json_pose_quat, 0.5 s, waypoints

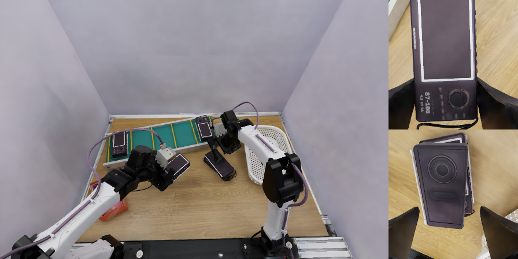R 382 -167 110, 20 28 -94, 51 -85 -14, 86. L 266 100 172, 46 -57 -68, -77 -64 2, 76. Camera -66 -8 887, 62 -3 -78, -5 -100 -1
{"right": {"position": [0.382, -0.167, 0.110], "rotation": [0.111, -0.951, -0.254, -0.134], "gripper": 0.086}, "left": {"position": [0.266, 0.100, 0.172], "rotation": [0.179, 0.831, -0.386, 0.359], "gripper": 0.076}}

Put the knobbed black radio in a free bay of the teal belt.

{"left": {"position": [0.414, 0.193, 0.174], "rotation": [0.042, 0.908, -0.090, 0.408], "gripper": 0.061}}
